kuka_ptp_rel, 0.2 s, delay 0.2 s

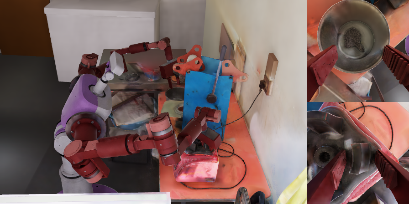R joints 59 67 -23 -84 109 58 20, 679 -159 216, 30 27 -91, 58 -81 -5, 43. L joints -18 35 -34 -85 -86 94 27, 656 518 162, 17 -23 -96, -81 -59 0, 65. Base. Camera 228 -1354 1332, 12 82 -56, 99 -15 0

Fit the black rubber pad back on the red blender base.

R: PTP_REL {A1 1.15, A2 -0.65, A3 0.06, A4 -0.58, A5 0.71, A6 0.91, A7 -0.05}
R: GRIP(44.0)
L: GRIP(64.2)
